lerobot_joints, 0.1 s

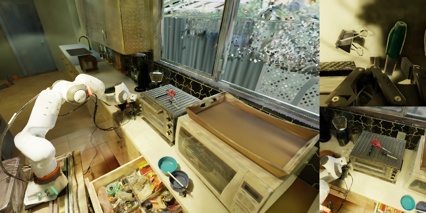R joints 30 35 -1 -96 -24 148 47, 675 350 14, 38 -3 -92, -1 100 -4, 45. Camera 301 -810 822, 40 76 -52, 89 -46 0
{"j1.pos": 30.2, "j2.pos": 34.8, "j3.pos": -1.1, "j4.pos": -95.7, "j5.pos": -24.3, "j6.pos": 148.5, "j7.pos": 46.8, "grip.pos": 51}

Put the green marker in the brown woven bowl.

{"j1.pos": 32.0, "j2.pos": 36.0, "j3.pos": -2.9, "j4.pos": -94.1, "j5.pos": -26.2, "j6.pos": 148.6, "j7.pos": 49.5, "grip.pos": 5}
